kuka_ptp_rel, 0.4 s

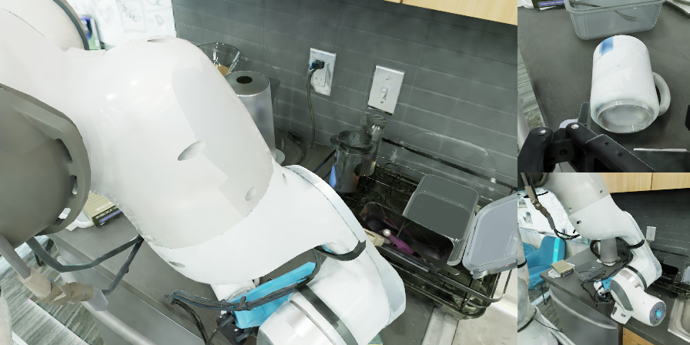R joints -31 11 -19 -148 63 106 21, 353 -112 52, 43 78 -45, 86 -50 -4, 89. Camera 14 -340 695, 64 38 -66, 51 -86 0

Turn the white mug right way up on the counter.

PTP_REL {A1 6.36, A2 -8.95, A3 9.11, A4 2.00, A5 -23.15, A6 9.82, A7 36.20}
GRIP(89.4)
